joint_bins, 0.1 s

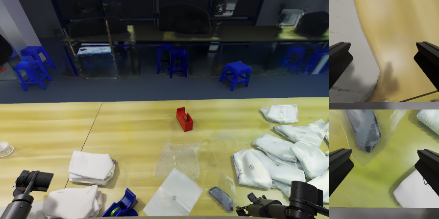R joints -71 40 26 -112 18 64 43, 380 -380 127, 39 1 -92, 35 -93 14, 75. L joints -95 -90 78 -77 33 66 -76, 452 712 111, 18 53 -83, 98 -21 8, 76. Torso joints 355. Base. Camera 118 1 962, 76 0 -66, -1 -100 -1

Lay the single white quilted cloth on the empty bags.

128 128 128 128 128 128 128 255 125 137 121 140 117 136 117 254 128 128 128 128
